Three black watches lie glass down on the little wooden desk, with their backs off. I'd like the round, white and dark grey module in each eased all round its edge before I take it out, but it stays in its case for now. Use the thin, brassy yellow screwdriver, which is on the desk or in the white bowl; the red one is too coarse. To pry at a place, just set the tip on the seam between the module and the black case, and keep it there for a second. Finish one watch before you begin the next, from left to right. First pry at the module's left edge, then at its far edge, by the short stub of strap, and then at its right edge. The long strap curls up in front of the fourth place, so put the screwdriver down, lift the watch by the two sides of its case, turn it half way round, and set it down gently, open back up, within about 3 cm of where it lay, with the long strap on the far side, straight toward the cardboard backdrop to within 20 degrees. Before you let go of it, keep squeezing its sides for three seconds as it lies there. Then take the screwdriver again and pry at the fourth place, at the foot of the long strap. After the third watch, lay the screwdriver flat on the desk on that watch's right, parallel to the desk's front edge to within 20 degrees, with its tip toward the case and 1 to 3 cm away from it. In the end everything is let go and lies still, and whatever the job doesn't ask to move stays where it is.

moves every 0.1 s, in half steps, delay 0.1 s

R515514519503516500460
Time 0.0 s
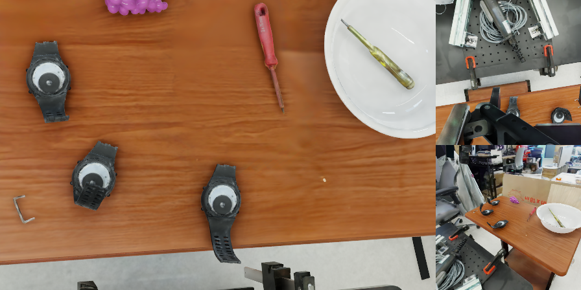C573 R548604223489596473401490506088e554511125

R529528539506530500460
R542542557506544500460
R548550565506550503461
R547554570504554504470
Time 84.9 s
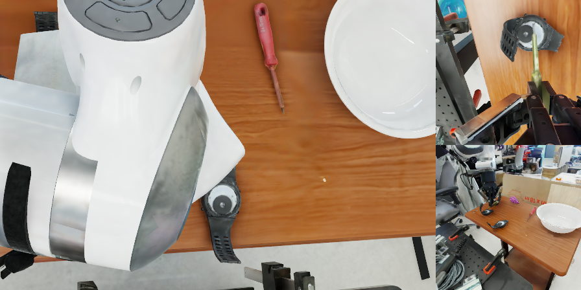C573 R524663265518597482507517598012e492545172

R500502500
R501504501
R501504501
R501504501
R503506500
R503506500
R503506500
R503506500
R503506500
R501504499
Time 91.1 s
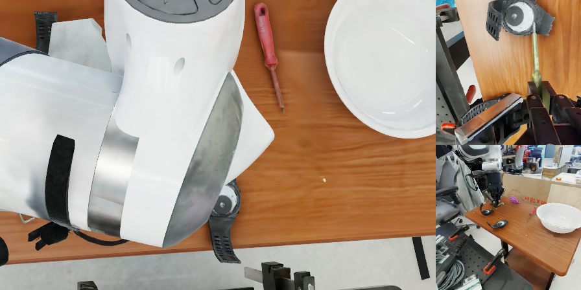C573 R530664268517597482506517598012e493546176

R503506497
R503506497
R503504497
R501504496
R500504497
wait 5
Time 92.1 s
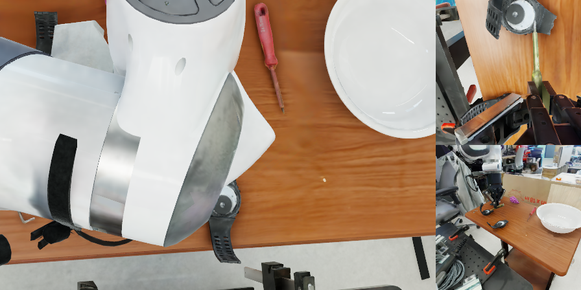C573 R531665268518597482507517598012e493547176

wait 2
R499486499
R499470499
R499462499
R499454499
R501454493
R504458487
R511468474
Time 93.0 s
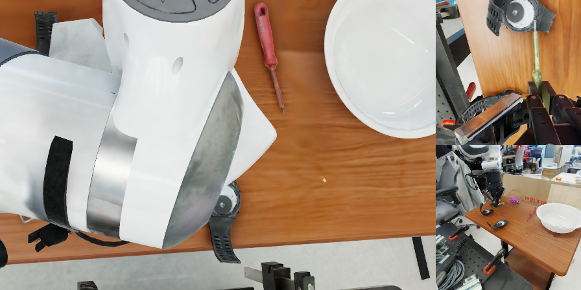C573 R531663268519597483506517598012e493546175

R516474463
R513482463
R509486470
R502488483
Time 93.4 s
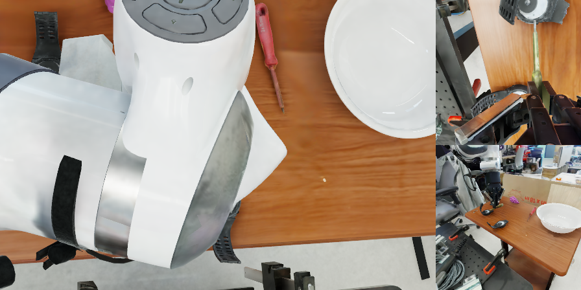C573 R533663264520596481507518598012e492546173

R500488494503500506490
R496488502503500506490
R493488504504500507490
R492488506504500507490
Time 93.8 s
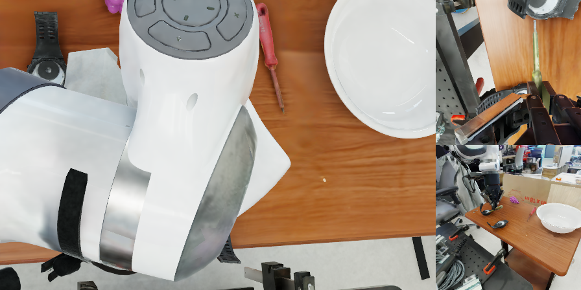C573 R534664262520596480507519598012e492545172

R492490506504502507490
R490490504504502507490
R492490506504502507490
R490490507504502507490
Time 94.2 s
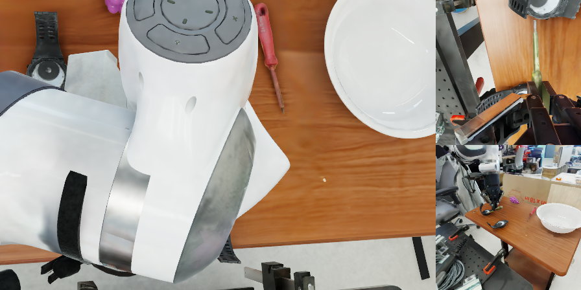C573 R535664261520596480507519598012e492545172

R490490507504502507490
R490490507504502507490
R492490509504502507490
R492490509504502507490
R490490510504502507490
R490492507503502508490
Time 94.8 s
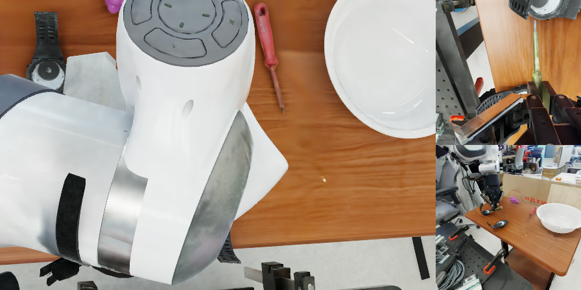C573 R534665261520596481506518598012e492545172

R492494506502502507490
R494498503
hold
R497502500
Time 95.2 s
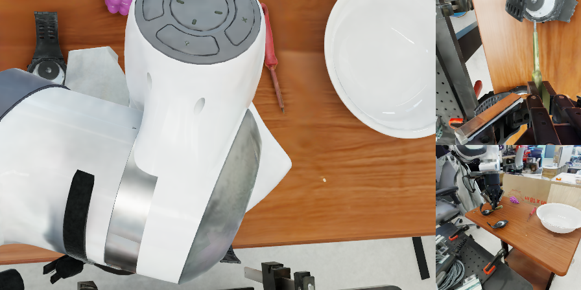C573 R534664262518597482507517598012e493544172

R497504500
R497504500
R497504500
R500504500
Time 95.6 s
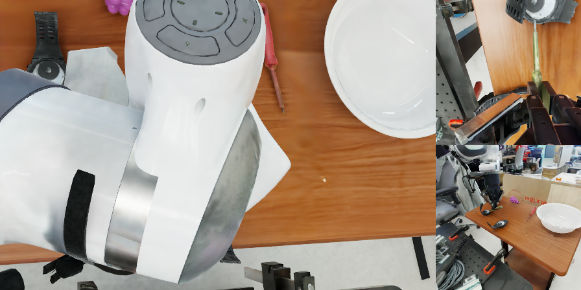C573 R533664262518597482507517598012e493544173

hold
hold
R500502500
hold
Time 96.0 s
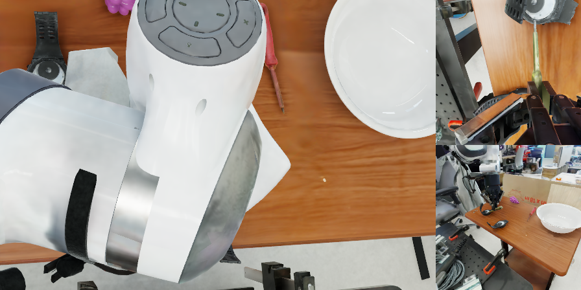C573 R533665262517597482507517598012e494544173

hold
R500504500
hold
R503504500
R503502500
R503502500
R503504500
R503504500
R504504498
R504504498
R504504498
R504504498
R504504498
R504504498
R504504498
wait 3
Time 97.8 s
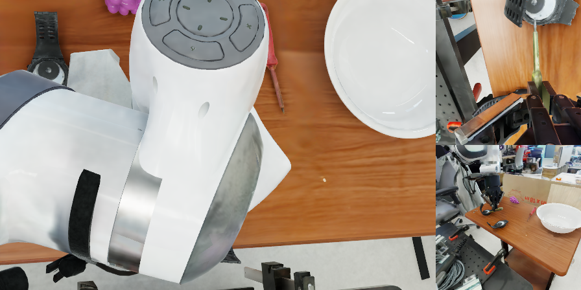C573 R534666262517597482507517598012e494544173

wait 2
R500490500
R500482500
R513468504501500501490
R528454508502500504490
R539460529506498520490
R542472546511496535490
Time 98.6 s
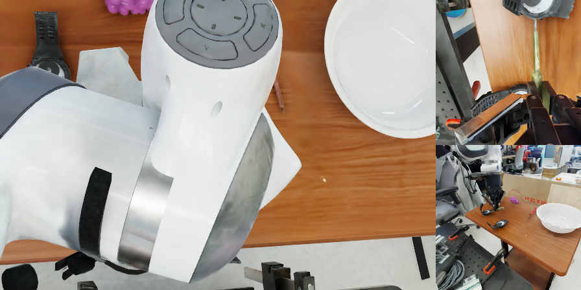C573 R536664263517597483506516598012e495543174

R534490563514496549490
R527502576517496555490
R515512583518496556490
R501514586518494553490
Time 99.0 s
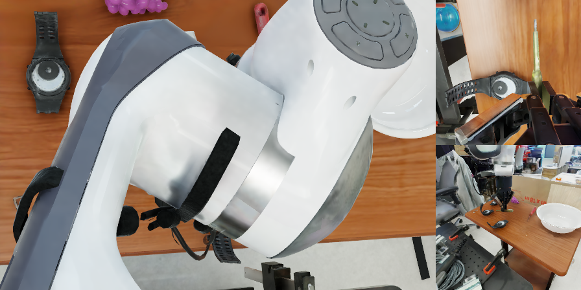C573 R545666270498599488502512599012e504541183

R490508574515494542490
R484512560514494532490
R478512546509496525490
R475514537508496521490
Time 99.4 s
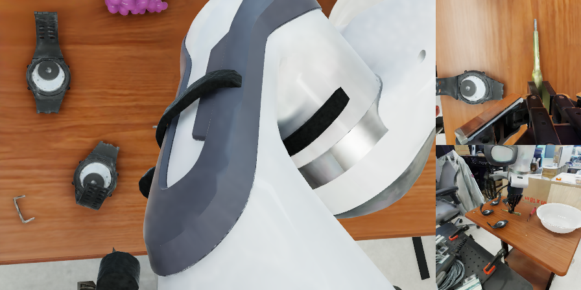C573 R547671278479598496499504600012e515541193

R480512533506496517490e529510528
R487508529505496513490e522510524
R492506526503498508490
R494506524503498506490
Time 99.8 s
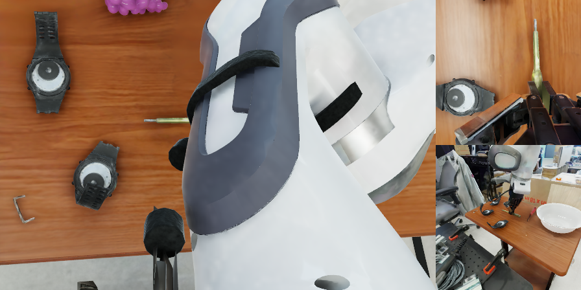C573 R546674280471596498497501600012e518542196

R492508523
R492508520
R492508520
R495508520
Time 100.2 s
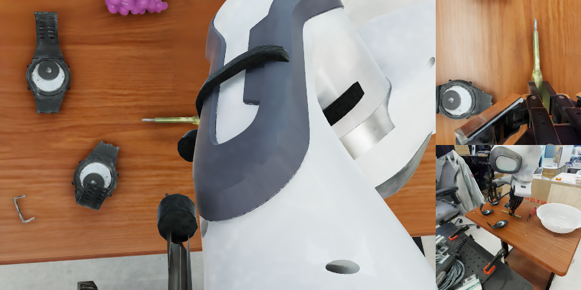C573 R545676280469595498497501600012e519543198

R496504521
R496500521
R496496521
R496492521
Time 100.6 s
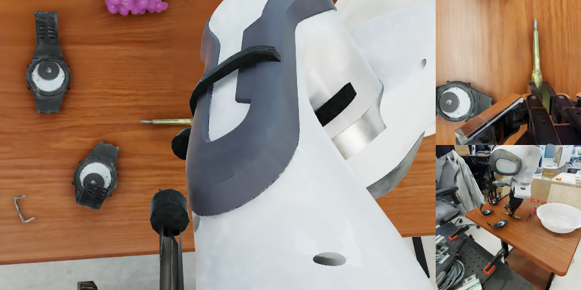C573 R545678280470595498497501600012e519544198

R496492521
R498494517
R497496511
R499498504
